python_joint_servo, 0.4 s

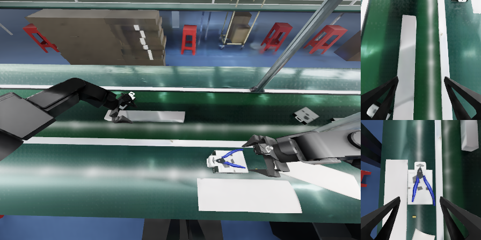R joints 2 75 28 -127 -45 43 42, 292 -237 190, 1 48 -88, 100 -1 1, 83. L joints 47 -52 -59 72 32 -71 -17, 522 277 138, 0 -58 -82, -100 -1 0, 99. Torso joints 39. Base. Camera 219 23 590, 51 0 -86, 0 -100 0
right.servo_j([0.044, 1.304, 0.488, -2.217, -0.785, 0.756, 0.739])
right.gripper.move(0.083)
left.servo_j([0.826, -0.915, -1.027, 1.259, 0.557, -1.236, -0.300])
left.gripper.move(0.099)
torso.move(0.039)
base.move(0.000, 0.000, 0.000)

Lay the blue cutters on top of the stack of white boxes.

right.servo_j([0.061, 1.318, 0.477, -2.208, -0.773, 0.759, 0.711])
right.gripper.move(0.084)
left.gripper.move(0.100)
